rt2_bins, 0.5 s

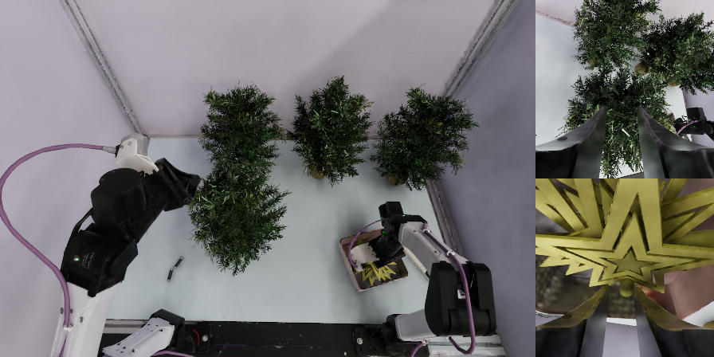R 253 -337 33, -1 1 -100, 91 41 0, 30. L 264 215 440, 92 -21 -33, -3 -87 49, 35. Camera -82 33 980, 55 2 -84, 2 -100 -1

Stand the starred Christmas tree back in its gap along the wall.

0 129 127 128 127 126 129 255 108 141 117 87 174 125 154
